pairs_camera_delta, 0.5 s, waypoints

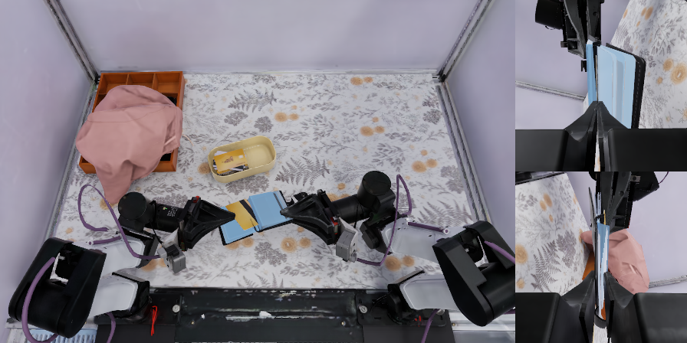R 65 98 843, -95 28 -14, -13 -75 -65, 8. L -63 103 847, 98 18 -12, -7 78 62, 0. Camera 964, -2 -50 -87

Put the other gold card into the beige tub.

R: position x=+10 y=-3 z=+5 rotation rx=-1.0 ry=+1.3 rz=+1.3 grip=-8 | L: position x=-9 y=-3 z=+10 rotation rx=-2.5 ry=-1.9 rz=-2.8 grip=-1
